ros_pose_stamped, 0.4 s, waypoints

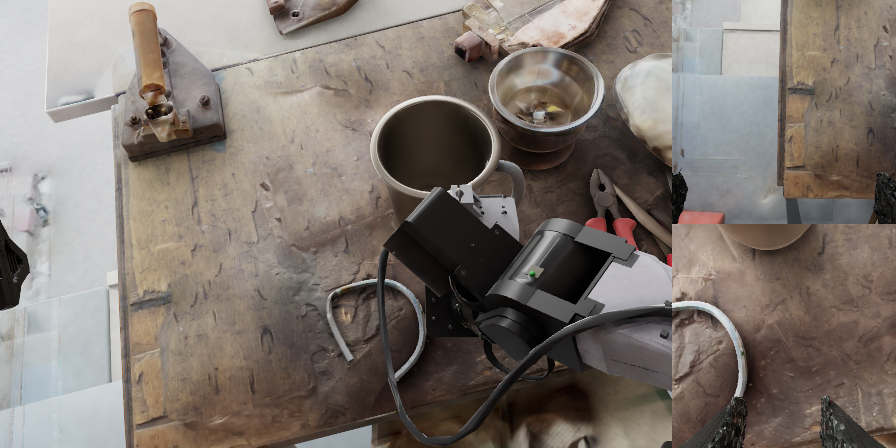R 239 -119 109, 44 -3 -90, -22 -97 -7, 38. L 273 286 312, 49 -1 -87, 1 -100 2, 94. Camera 2 -2 712, 51 -1 -86, -21 -97 -12
right_pose: {position: {x: 0.2389, y: -0.1192, z: 0.1093}, orientation: {x: -0.967, y: 0.118, z: -0.224, w: 0.011}}
right_gripper: {position: 0.0376}
left_pose: {position: {x: 0.2730, y: 0.2861, z: 0.3124}, orientation: {x: 0.967, y: 0.008, z: 0.253, w: 0.006}}
left_gripper: {position: 0.0940}

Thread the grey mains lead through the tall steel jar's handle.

right_pose: {position: {x: 0.2410, y: -0.0706, z: 0.0836}, orientation: {x: -0.977, y: 0.169, z: -0.124, w: -0.024}}
right_gripper: {position: 0.0380}
left_pose: {position: {x: 0.2730, y: 0.2860, z: 0.3125}, orientation: {x: 0.967, y: 0.008, z: 0.254, w: 0.006}}
